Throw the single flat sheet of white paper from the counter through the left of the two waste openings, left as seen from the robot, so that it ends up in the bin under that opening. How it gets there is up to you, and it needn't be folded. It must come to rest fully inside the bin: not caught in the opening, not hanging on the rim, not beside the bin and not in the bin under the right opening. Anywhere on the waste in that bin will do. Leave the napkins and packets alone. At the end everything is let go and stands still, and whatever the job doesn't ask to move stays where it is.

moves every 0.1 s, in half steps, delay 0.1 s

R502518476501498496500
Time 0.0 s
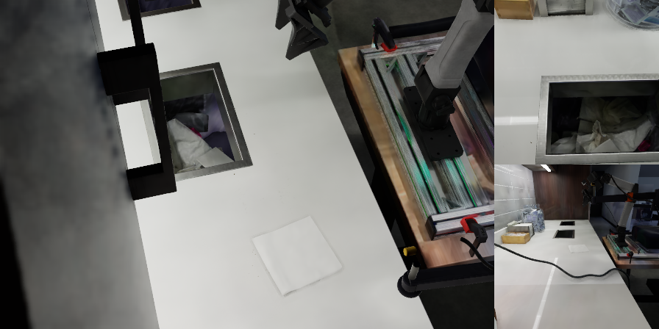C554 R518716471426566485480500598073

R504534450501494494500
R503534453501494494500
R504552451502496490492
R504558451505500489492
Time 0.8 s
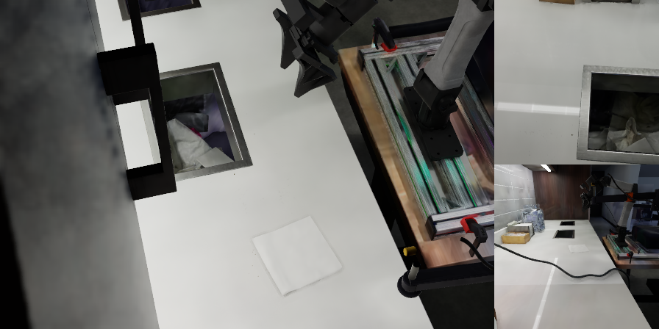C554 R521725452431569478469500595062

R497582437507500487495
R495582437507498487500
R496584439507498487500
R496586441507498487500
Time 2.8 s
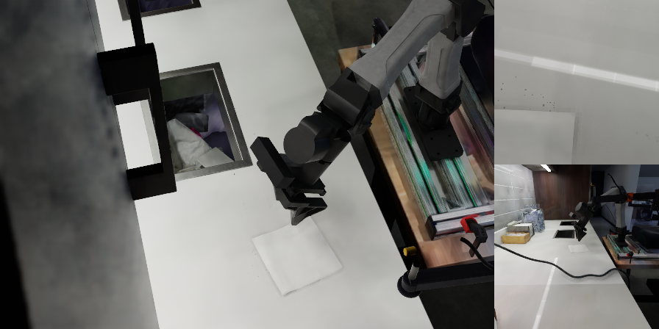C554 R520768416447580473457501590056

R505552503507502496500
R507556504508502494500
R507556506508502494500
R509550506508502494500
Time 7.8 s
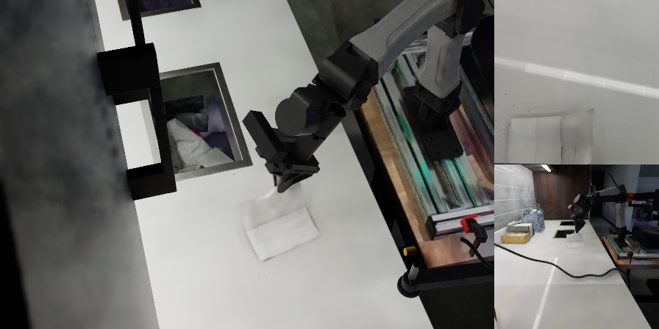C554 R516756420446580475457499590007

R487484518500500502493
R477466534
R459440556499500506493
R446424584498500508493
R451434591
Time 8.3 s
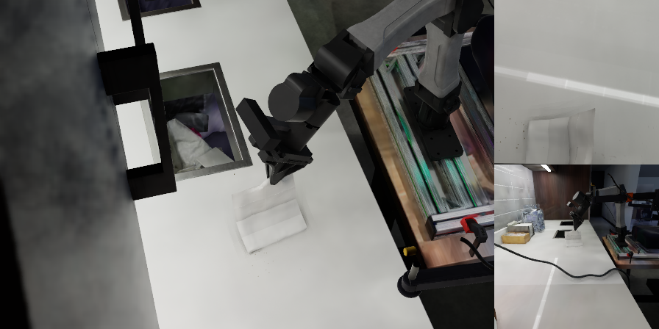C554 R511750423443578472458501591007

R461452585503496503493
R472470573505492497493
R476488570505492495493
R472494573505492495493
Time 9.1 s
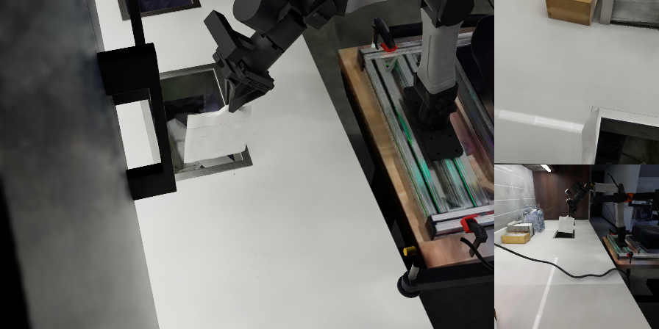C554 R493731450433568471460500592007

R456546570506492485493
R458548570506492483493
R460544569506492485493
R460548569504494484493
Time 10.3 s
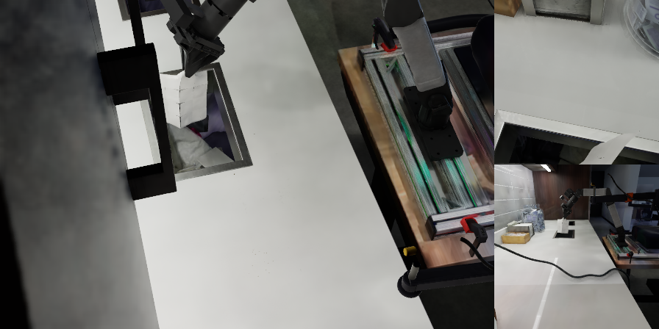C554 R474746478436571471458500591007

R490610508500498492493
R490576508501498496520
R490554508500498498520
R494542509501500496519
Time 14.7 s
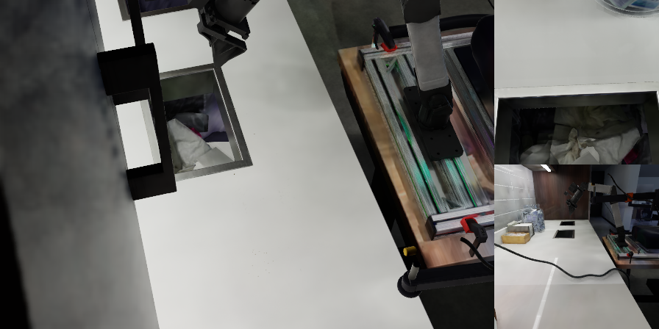C554 R487734481438578488482500598049

hold
hold
hold
hold
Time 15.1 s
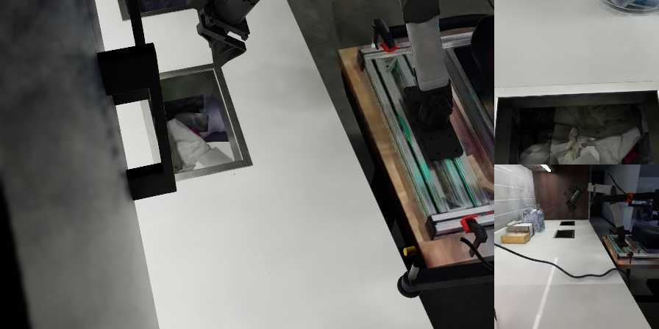C554 R487735481439578488482500598049

hold
hold
hold
hold
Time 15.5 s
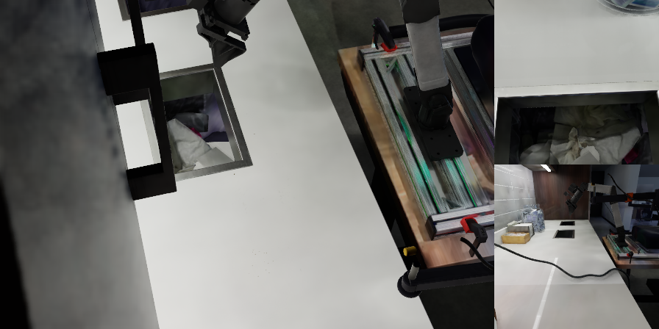C554 R487735481439578488482500598049

done
